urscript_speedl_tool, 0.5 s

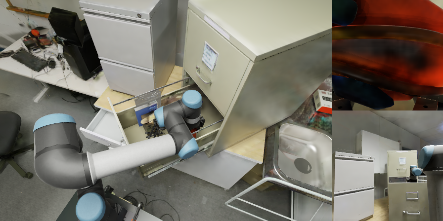R 126 834 464, 10 99 3, 89 -10 44, 52. Camera 1105, 0 81 59, 100 1 0

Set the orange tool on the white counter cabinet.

speedl(in_tool([0.132, -0.032, -0.236, -0.23, 0.06, 0.31]), a=5)
rq_move(218)
